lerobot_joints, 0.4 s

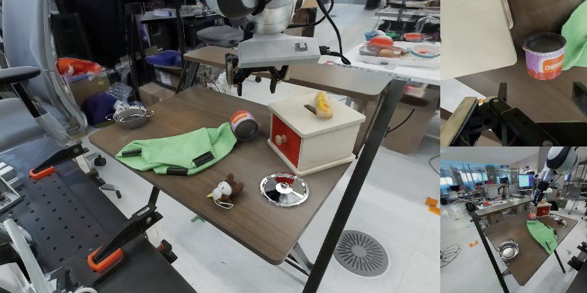R joints -32 50 31 -97 -11 152 -56, 717 -7 137, 20 28 -94, -80 61 1, 74. Camera 275 -385 393, 53 62 -58, 73 -68 -6
{"j1.pos": -32.3, "j2.pos": 50.1, "j3.pos": 31.2, "j4.pos": -97.4, "j5.pos": -10.7, "j6.pos": 151.5, "j7.pos": -56.0, "grip.pos": 84}

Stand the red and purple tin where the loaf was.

{"j1.pos": -32.6, "j2.pos": 52.5, "j3.pos": 32.3, "j4.pos": -98.9, "j5.pos": -11.9, "j6.pos": 155.2, "j7.pos": -60.1, "grip.pos": 92}
